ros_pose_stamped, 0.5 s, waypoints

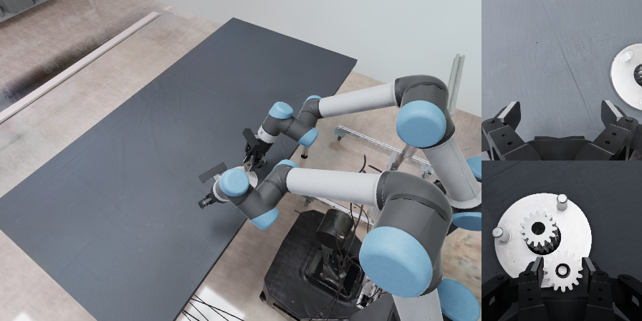R 749 66 59, 24 37 -90, 84 -54 0, 40. L 747 301 132, 42 -15 -90, -35 -94 0, 85. Camera 368 709 1081, 33 -50 -80, -84 -55 0
right_pose: {position: {x: 0.7493, y: 0.0662, z: 0.0587}, orientation: {x: -0.855, y: -0.467, z: -0.198, w: 0.110}}
right_gripper: {position: 0.0398}
left_pose: {position: {x: 0.7466, y: 0.3012, z: 0.1318}, orientation: {x: 0.958, y: -0.172, z: 0.225, w: 0.038}}
left_gripper: {position: 0.0847}

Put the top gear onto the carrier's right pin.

right_pose: {position: {x: 0.7492, y: 0.0661, z: 0.0491}, orientation: {x: -0.855, y: -0.467, z: -0.197, w: 0.109}}
right_gripper: {position: 0.0000}
left_pose: {position: {x: 0.7467, y: 0.3014, z: 0.1319}, orientation: {x: 0.958, y: -0.172, z: 0.225, w: 0.038}}
left_gripper: {position: 0.0845}
